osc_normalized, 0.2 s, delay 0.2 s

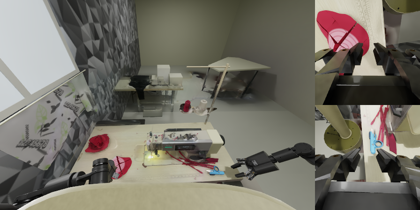R 393 -500 96, 3 57 -82, 100 -5 0, 39. L 376 296 57, 18 17 -97, -96 25 -13, 25. Base. Camera 112 -1 844, 80 0 -61, 0 -100 0

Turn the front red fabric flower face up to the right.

[0.000, 0.000, 0.000, 0.000, 0.000, 0.000, 0.02, 0.013, 0.002, -0.065, -0.006, -0.001, 0.001, 0.32, 0.000, 0.000, 0.000]
